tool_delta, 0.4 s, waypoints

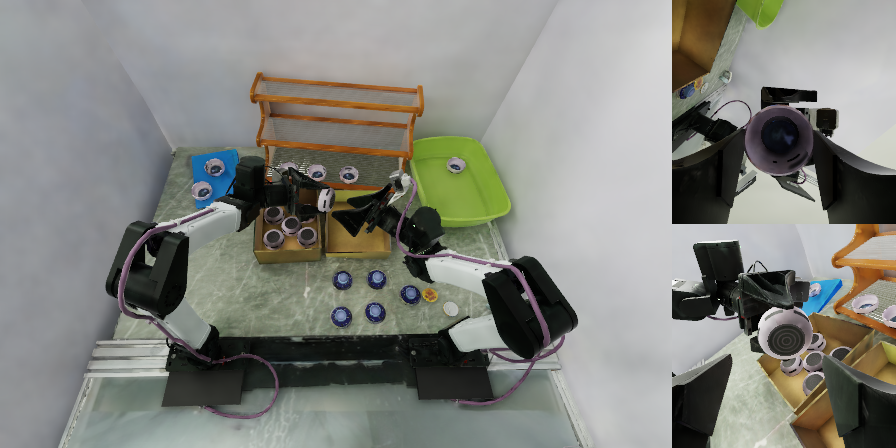R 39 617 436, -82 -16 55, 43 46 77, 87. L -21 634 471, 92 26 29, 8 -87 49, 64. Camera 854, 2 85 53, 100 -2 0

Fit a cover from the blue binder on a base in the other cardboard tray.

R500500500501500500501 L492497499500496500486
